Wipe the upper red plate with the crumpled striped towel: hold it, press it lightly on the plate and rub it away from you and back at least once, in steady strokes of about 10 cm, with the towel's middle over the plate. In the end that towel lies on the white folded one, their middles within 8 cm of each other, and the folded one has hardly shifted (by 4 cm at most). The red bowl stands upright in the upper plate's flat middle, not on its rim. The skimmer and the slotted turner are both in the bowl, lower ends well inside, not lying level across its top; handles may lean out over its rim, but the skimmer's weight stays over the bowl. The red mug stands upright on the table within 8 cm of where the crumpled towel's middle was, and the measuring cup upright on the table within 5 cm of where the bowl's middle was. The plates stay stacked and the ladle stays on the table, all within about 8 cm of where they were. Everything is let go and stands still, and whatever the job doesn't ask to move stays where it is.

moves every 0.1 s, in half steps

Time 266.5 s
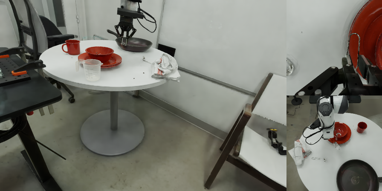C532 R471563479494599490401493485018e406441405

R407472432483530498490
R404470431483532498490
R401470431481534499490
R405470433483532498490
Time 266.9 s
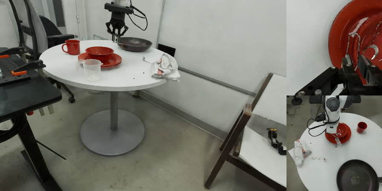C532 R461560475493598484400493499018e401434405

R400470433483534498490
R398470433484534500490
R403470434484534500490
R400470436485534501490
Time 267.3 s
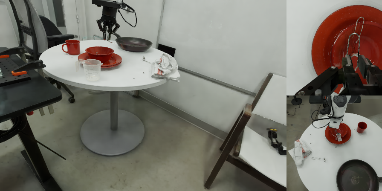C532 R449558469491597476401495515018e395427404

R397470435485536501490
R401472440485534501490
R399476439485536501490
R394480439485538501490
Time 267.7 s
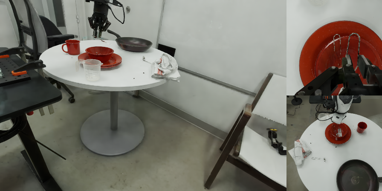C532 R435555463487594469406498533018e389422403

R401484440488534502490
R425514450489528501490
R449540460492522502490
R467556468495518503490
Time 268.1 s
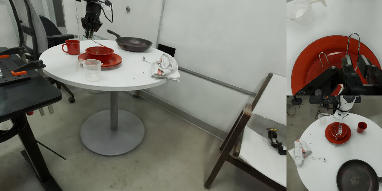C532 R426556459484592464410501544018e387420403

R478552476499514503490
R485554485502510504490
R488550491504508503490
R489546492504506503490
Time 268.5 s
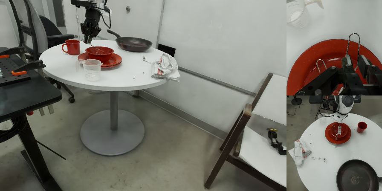C532 R425563457482591463411501546018e389422405

R490542494504506500490
R491532496504504500490
R494528497
R494526494
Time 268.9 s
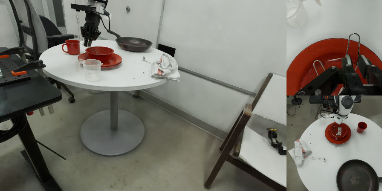C532 R424567457481591464412501547018e390424406

R494526494
R496524493
R496524493
R497522495
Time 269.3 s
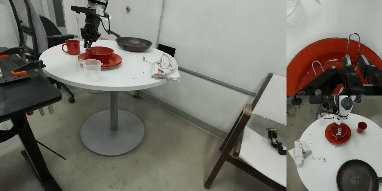C532 R424568457481591464412500547018e390425407

R497518495
R497514495
R497512495502504499521
R497510495502504499521
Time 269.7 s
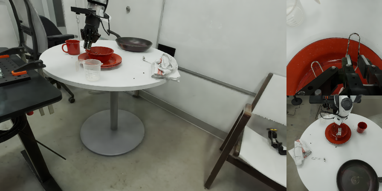C532 R424570457481591464412500547022e391426407

R498510496502504499521
R497510495503502501513
R495508496
R493504495
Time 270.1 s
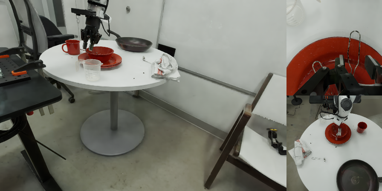C532 R424571457481592465412501548039e391426407

R494500497
R495498498
R497496499
R497494499
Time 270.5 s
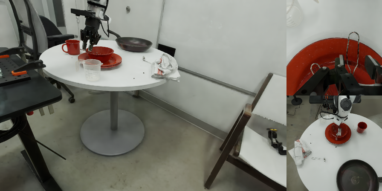C532 R424571456481592465413500549039e391426407

R499494498
R499494498
R499494498
R501494497
